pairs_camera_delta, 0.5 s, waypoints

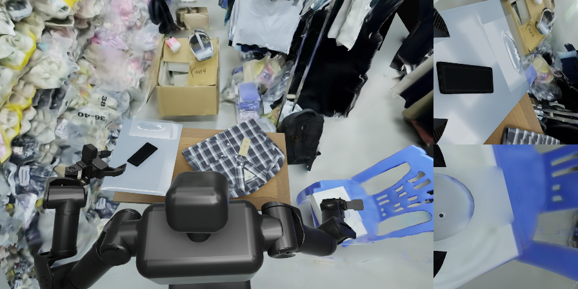R 688 390 1389, 54 44 72, -5 87 -49, 94. L -433 63 1141, 48 -27 83, 80 53 -29, 94. Camera 1132, 0 -49 -87

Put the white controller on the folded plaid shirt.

R: position x=+1 y=-2 z=+0 rotation rx=-0.2 ry=-0.1 rz=-0.2 grip=-38 | L: position x=+0 y=+0 z=+0 rotation rx=+0.0 ry=+0.0 rz=+0.1
